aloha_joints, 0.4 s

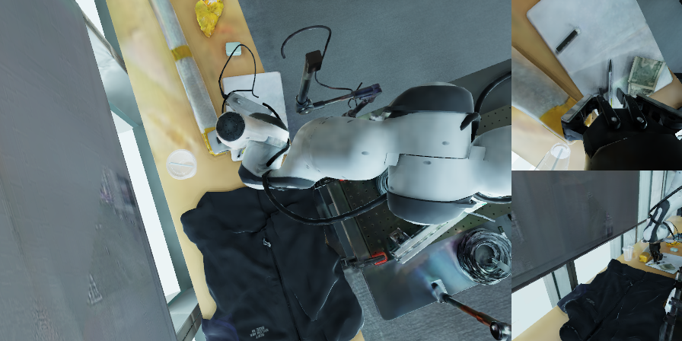R joints -12 58 -19 -96 13 149 -80, 531 -345 21, -14 -13 -98, -72 70 1, 37. Camera 588 -75 1076, -5 -15 -99, -95 32 0
[-0.203, 1.020, -0.331, -1.681, 0.235, 2.599, -1.402, 0.42]

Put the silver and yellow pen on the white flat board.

[-0.138, 0.913, -0.354, -1.760, 0.222, 2.570, -1.365, 0.40]
